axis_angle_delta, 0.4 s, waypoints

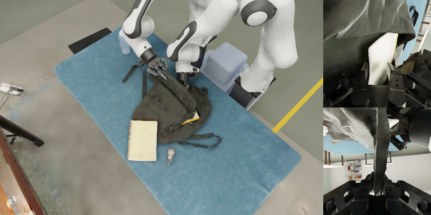R 468 -46 211, 0 95 -33, -100 3 9, 10. L 417 63 43, 55 64 -54, 15 56 82, 36. Camera 907 426 1093, -30 -35 -89, -75 66 0

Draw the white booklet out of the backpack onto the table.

right rotation: 0.95 -0.03 -0.31 0.1; gripper: 0.0
left position: 0.2 0.3 -0.1; rotation: 0.94 -0.20 -0.28 1.2
